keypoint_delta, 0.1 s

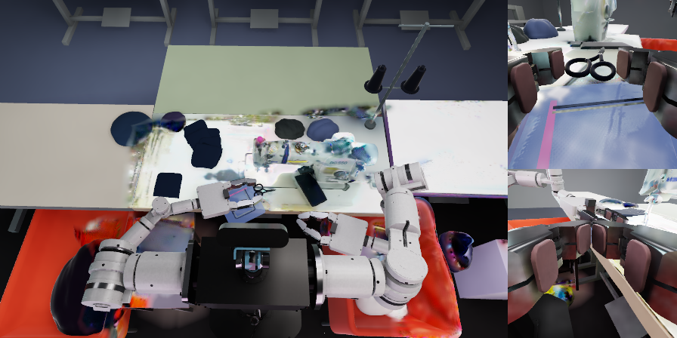R 186 1291 414, -91 17 38, 38 0 92, 17. L 6 1355 583, 95 13 29, 29 0 -96, 73. Camera 1393, -1 89 46, 100 1 0

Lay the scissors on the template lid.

R500500500 L488501496498500505501500496
